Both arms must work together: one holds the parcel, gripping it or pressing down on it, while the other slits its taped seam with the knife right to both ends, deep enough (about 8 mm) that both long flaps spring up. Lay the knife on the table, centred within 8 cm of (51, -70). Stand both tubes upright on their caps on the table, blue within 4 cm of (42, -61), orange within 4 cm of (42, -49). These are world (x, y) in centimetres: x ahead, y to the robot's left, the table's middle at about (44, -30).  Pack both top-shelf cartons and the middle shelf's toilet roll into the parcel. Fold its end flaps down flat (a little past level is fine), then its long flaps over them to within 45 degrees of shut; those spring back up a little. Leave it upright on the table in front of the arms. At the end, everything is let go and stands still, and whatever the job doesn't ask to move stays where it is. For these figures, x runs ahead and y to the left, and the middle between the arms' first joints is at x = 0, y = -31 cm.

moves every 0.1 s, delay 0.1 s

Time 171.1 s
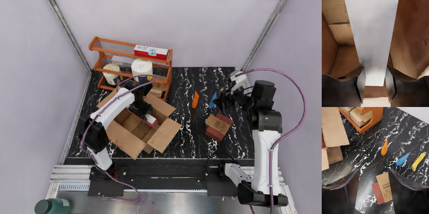C559 R558657359447542574581499559049 L475708357502600505558495581033

L499546497493508506490
L498534497495507504490
L497530499499507504490
L497527501502507504490
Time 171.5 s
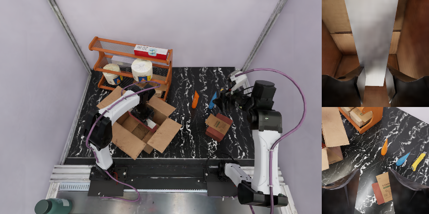C559 R558657359447542574581499559049 L474719356498600499562502578033

L496525500502506505490
L498522501502505503490
L499518502501504502490
L499518501500503502490
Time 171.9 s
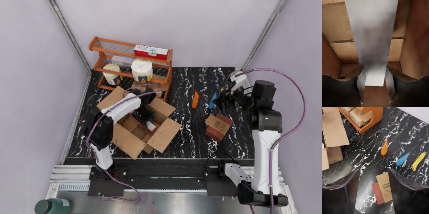C559 R558657359447542574581499559049 L474726356496600501565502576033

L499516500499502502490
L498515500499502502490
L498516499498502502490
L498517498498502503490
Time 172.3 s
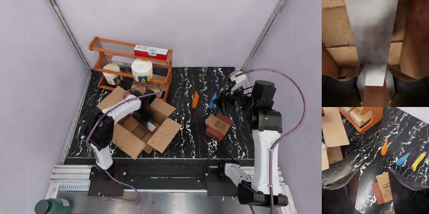C559 R558657359447542574581499559049 L474728356496600503566500575033

L498517498498502503490
L497515498497502503490
L498513497497502503490
L498510497497502503490
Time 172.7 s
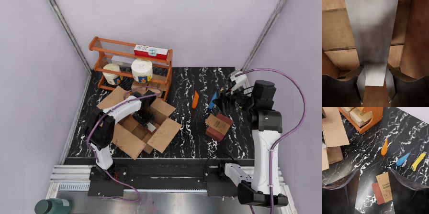C559 R558657359447542574581499559049 L474730357496600504566500575033

L498509497497501503490
L497509496497501503490
L497509496497501503490
L497508496497501503490
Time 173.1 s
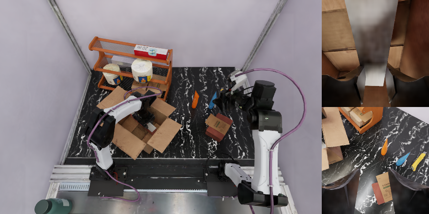C559 R558657359447542574581499559049 L474731357496600503566500575033

L498505497498501502490
L498502498
L499501499
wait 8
L499501499499501500514
L499501499500501500512
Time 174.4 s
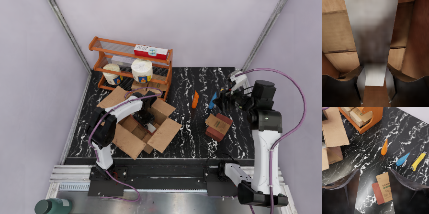C559 R558657359447542574581499559049 L474732357495600502566502575033

L499501499500501500512
hold
L501497500
L501497500
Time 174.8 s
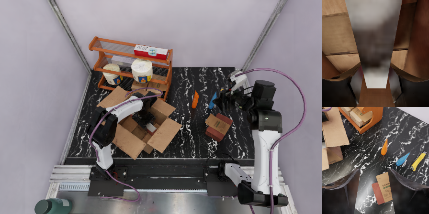C559 R558657359447542574581499559049 L473734356493600501568504573044

L502497501
L502496502
L502496502
L502487502
L502478501
L503469501500498498500
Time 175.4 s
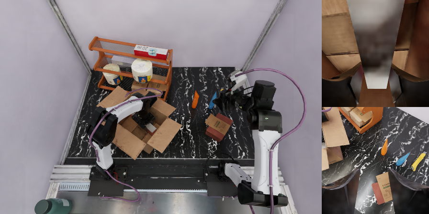C559 R558657359447542574581499559049 L473734356493600501568504573044

L504462502498497498500
L507454504499495496500
L507451504499492495500
L505450502501491494500
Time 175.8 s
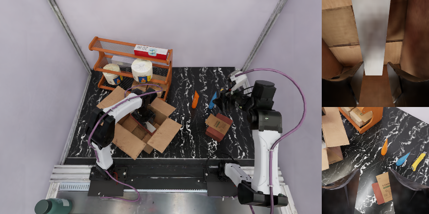C559 R558657359447542574581499559049 L474725357494600502567503574044

L504448503503491493500
L503447503504491491500
L502447504505492490500
L500445504504493492500
